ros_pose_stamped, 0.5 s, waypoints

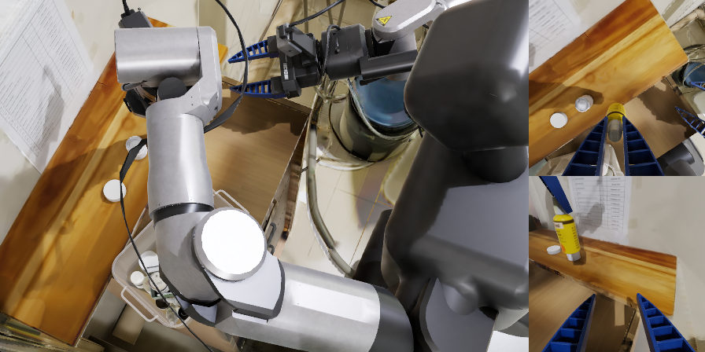R 420 -125 50, 85 46 -24, 47 -88 0, 51. L 486 3 143, 26 -17 -95, -55 -84 0, 18. Camera 146 366 1112, 13 -30 -95, -91 -41 0
right_pose: {position: {x: 0.4198, y: -0.1253, z: 0.0500}, orientation: {x: -0.764, y: -0.192, z: -0.597, w: 0.151}}
right_gripper: {position: 0.0512}
left_pose: {position: {x: 0.4857, y: 0.0035, z: 0.1432}, orientation: {x: 0.947, y: -0.281, z: 0.150, w: 0.046}}
left_gripper: {position: 0.0180}

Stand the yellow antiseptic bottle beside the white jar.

right_pose: {position: {x: 0.4198, y: -0.1254, z: 0.0499}, orientation: {x: -0.764, y: -0.192, z: -0.597, w: 0.152}}
right_gripper: {position: 0.0523}
left_pose: {position: {x: 0.5193, y: -0.0084, z: 0.1092}, orientation: {x: 0.953, y: -0.261, z: 0.149, w: 0.041}}
left_gripper: {position: 0.0000}
